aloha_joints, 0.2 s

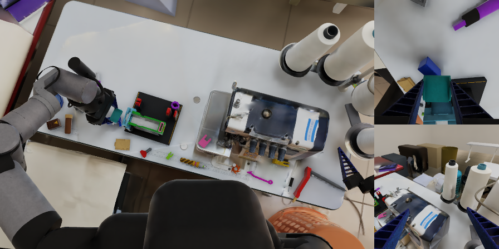R joints 76 -51 -52 -126 11 -41 -10, 243 -417 390, 89 36 -27, 38 -93 2, 103. L joints -65 59 -83 -72 100 56 1, 386 261 57, -5 -13 -99, 91 -42 1, 48. Camera 145 -1 1159, 18 0 -98, 0 -100 0
[-1.140, 1.028, -1.454, -1.250, 1.746, 0.979, 0.025, 0.46, 1.324, -0.886, -0.910, -2.190, 0.194, -0.717, -0.180, 1.00]

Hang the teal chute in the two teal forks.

[-1.137, 1.026, -1.452, -1.265, 1.754, 0.971, -0.035, 0.04, 1.324, -0.886, -0.910, -2.190, 0.194, -0.717, -0.180, 1.00]
